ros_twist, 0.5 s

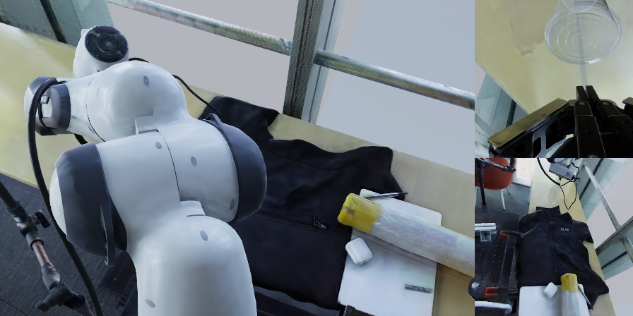R 541 592 198, 17 50 -85, -96 29 -2, 6. Camera 54 -2 1036, 48 21 -85, 40 -92 0

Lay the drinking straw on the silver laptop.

twist: {linear: {x: 0.001, y: 0.000, z: 0.127}, angular: {x: 0.01, y: 0.00, z: 0.00}}
gripper: {position: 0.000}
